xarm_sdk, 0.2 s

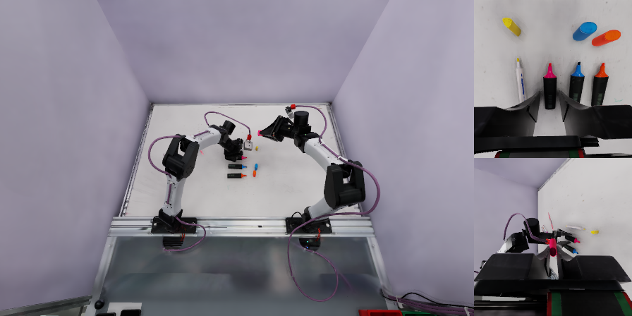R 386 -107 202, 56 72 -41, 5 -53 -85, 15. L 361 29 18, -3 -53 -84, -100 3 2, 40. Camera -170 9 975, 48 1 -88, 0 -100 -1
right.set_servo_cartesian([386.2, -106.5, 202.3, -116.1, -19.4, -28.5])
right.set_gripper_position(143)
left.set_servo_cartesian([360.7, 28.5, 18.3, 178.4, -32.4, -90.6])
left.set_gripper_position(388)

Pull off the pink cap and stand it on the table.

right.set_gripper_position(0)
left.set_servo_cartesian([366.3, 27.8, 21.1, 179.0, -32.4, -89.5])
left.set_gripper_position(402)
